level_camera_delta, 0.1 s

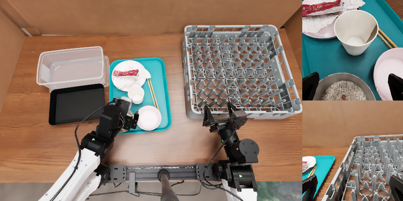R 256 604 182, -18 5 98, 98 10 18, 90. L -111 690 194, 25 69 68, 94 0 -35, 90. Camera 792, -1 95 33, 100 1 0

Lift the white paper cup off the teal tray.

R500500500 L509486515504502499500
